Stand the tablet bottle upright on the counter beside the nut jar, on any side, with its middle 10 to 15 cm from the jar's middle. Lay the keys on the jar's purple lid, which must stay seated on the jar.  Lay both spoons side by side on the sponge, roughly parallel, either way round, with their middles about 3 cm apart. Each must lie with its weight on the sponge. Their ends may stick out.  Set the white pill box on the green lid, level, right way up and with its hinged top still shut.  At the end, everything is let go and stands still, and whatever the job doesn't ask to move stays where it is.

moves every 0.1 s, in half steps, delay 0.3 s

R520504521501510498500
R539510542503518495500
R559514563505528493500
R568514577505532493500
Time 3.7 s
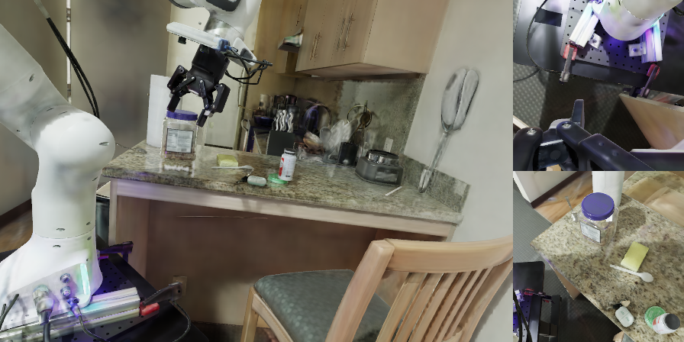C515 R459527430470594481415483550087e389464368

R575512581503536495500
R562508565502530497500
R563506563502530497500
R567506569503532495500
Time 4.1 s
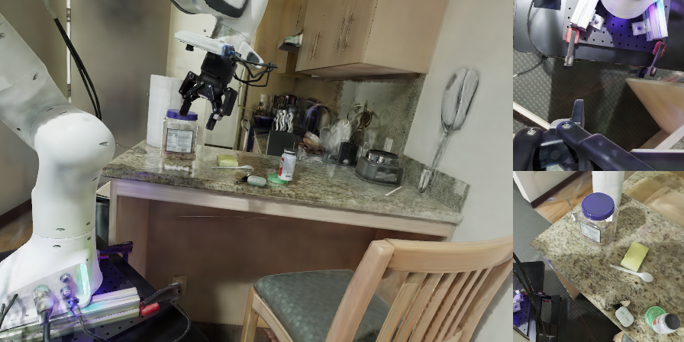C515 R466530438473595486420486558087e392462372

R572506575505536493500
R561504562502530497500
R562506565501530496500
R567508569502532494500
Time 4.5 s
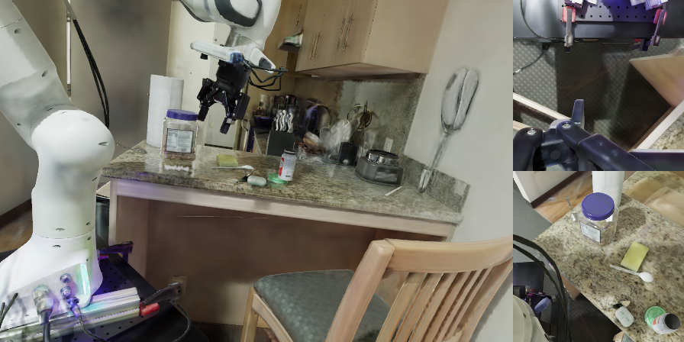C515 R474532447475596491428487568087e398458379

R573508578502534494500
R560506564501528496500
R564508566501528496500
R567508571500532493500
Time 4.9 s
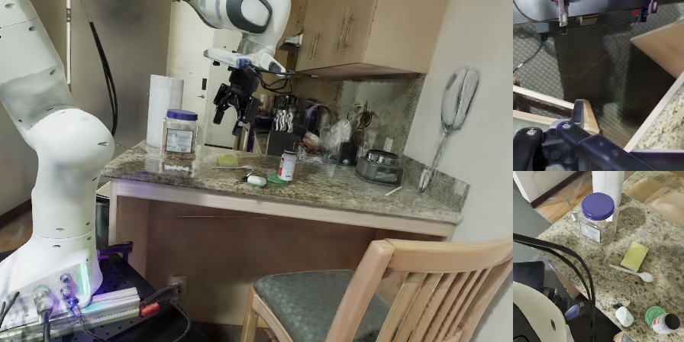C515 R482534455477597496438489577087e403456385

R573510578500534493500
R560506564499528494500
R564508566499530494500
R568510570500532493500
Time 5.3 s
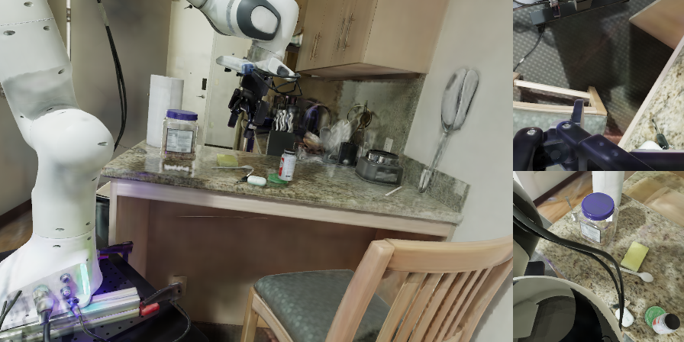C515 R492536465481598499450491586087e409455393

R574510579500534493500
R562508565501528496500
R564510566501530496500
R568510570499532494500
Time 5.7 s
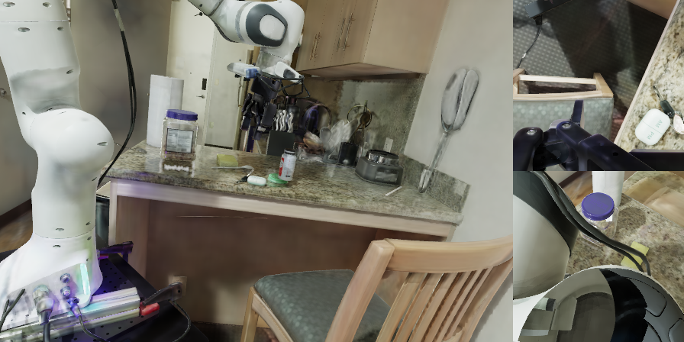C515 R499538472484599501460493591087e414455399

R576510577500534493500
R562508568499528494500
R564510569499530494500
R569510572499532494500
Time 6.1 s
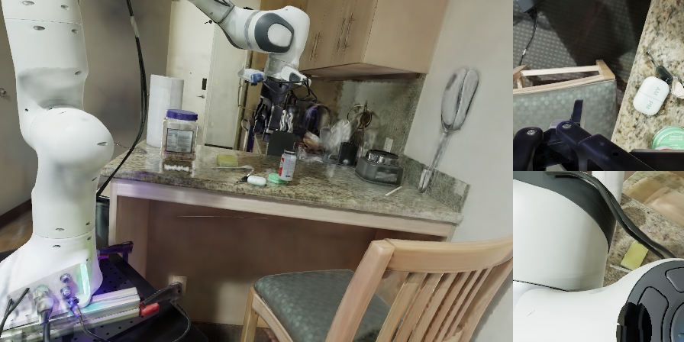C515 R507540481488599502473495596087e420455406

R576512580497534493500
R564510566499528494500
R566512570497528493500
R569512572497530493500
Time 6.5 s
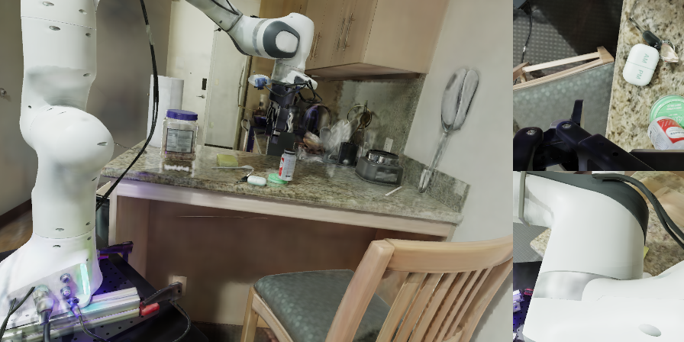C515 R516542490493600502488497599087e427457414

R571510574497532493500
R565508567497528493500
R558508560496524495500
R551506553496520495500
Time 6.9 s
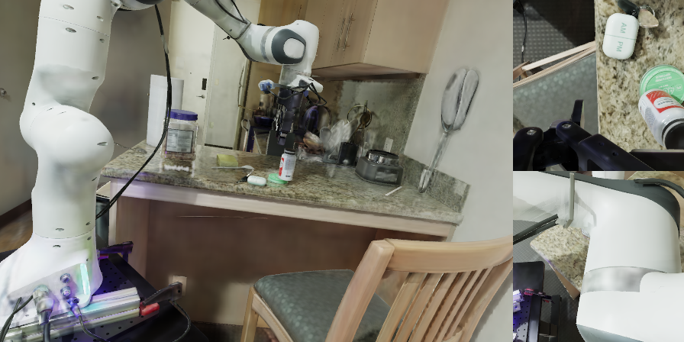C515 R523544498495600502500498600087e433460421

R544504545496518495500
R536502535495516497500
R531500529495512497500
R527498521494510498500
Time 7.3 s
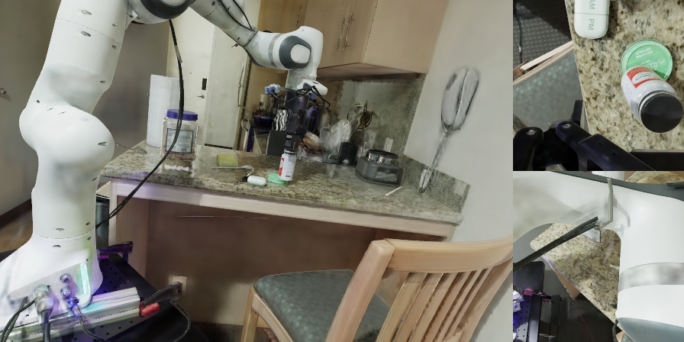C515 R531546506498600502512498599087e439465428

R523498519494510498500
R521498515494510498500
R521498515494510498500
R518498510494508498500
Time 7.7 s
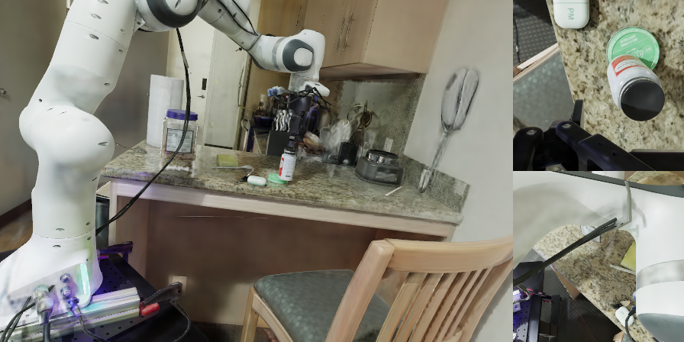C515 R534546510499600502516498599087e441467431

R513496506494506498500
R509496501494504498500
R506496499493504500500
R505494496494504501500
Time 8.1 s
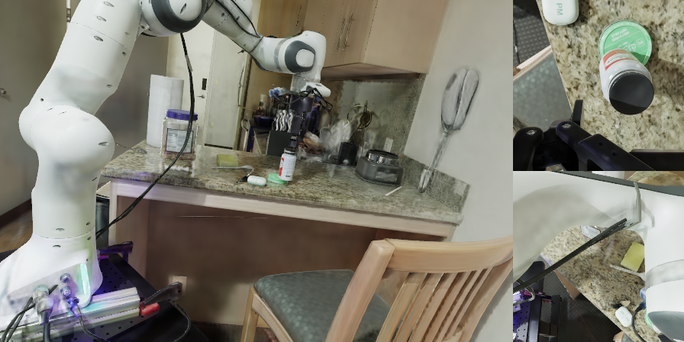C515 R536547512500600502519498598087e443469433

R505494496494504501500
R506496499
R504498501
hold
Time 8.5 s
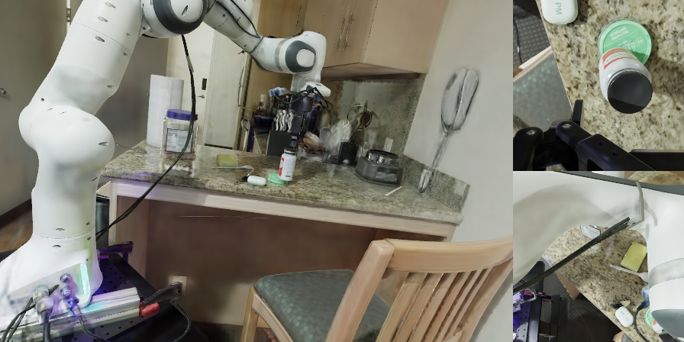C515 R536546512500600500520500598087e444470434

hold
hold
hold
hold
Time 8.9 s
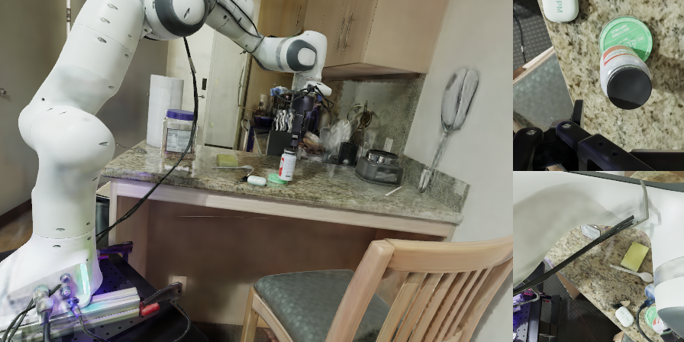C515 R537546512500600499521501598087e444470435

hold
R490524498
R481548496
R481572496
R487588498
R493578500
R496562499
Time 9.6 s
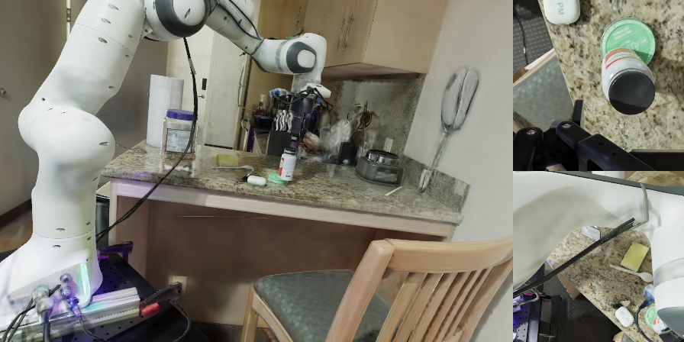C515 R535550512499600498521502598087e444471435

R497536500
R497518500505500496500
R496506502505500496500
R496504502505500496500
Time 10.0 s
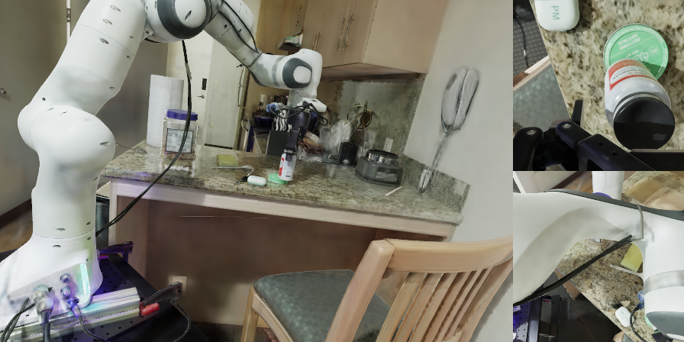C515 R535560511498600497521503598087e445471436

R496502502505500496460
R496504502505500496460
R494502498504500498460
R492498497503500500460
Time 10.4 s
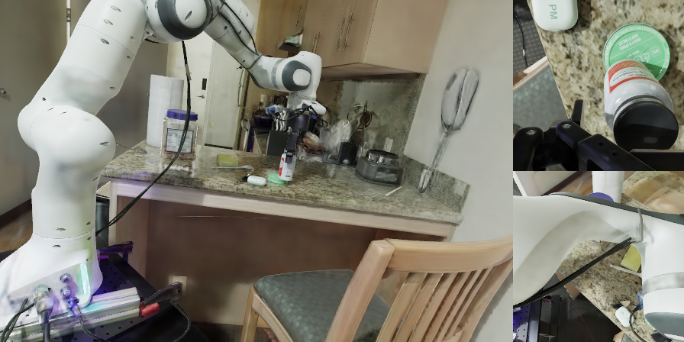C515 R535561512499600498521502598085e445471436

R492496497503500500460
R494494498502500501460
R496496499500500500460
R499498502500500500460
